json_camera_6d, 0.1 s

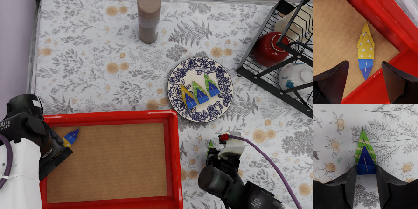R 181 178 698, -3 -39 92, 100 2 5, 34. L -288 123 629, -32 42 85, -71 -70 7, 58. Camera 723, 5 -13 -99
{"right": {"position": [0.181, 0.178, 0.698], "rotation": [0.035, -0.922, -0.386, 0.999, 0.019, 0.045], "gripper": 0.034}, "left": {"position": [-0.288, 0.123, 0.629], "rotation": [-0.626, 0.578, -0.524, -0.710, -0.701, 0.074], "gripper": 0.058}}

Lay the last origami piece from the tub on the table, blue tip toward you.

{"right": {"position": [0.188, 0.183, 0.708], "rotation": [0.012, -0.928, -0.372, 1.000, 0.012, 0.003], "gripper": 0.018}, "left": {"position": [-0.287, 0.124, 0.627], "rotation": [-0.631, 0.574, -0.521, -0.706, -0.704, 0.080], "gripper": 0.059}}
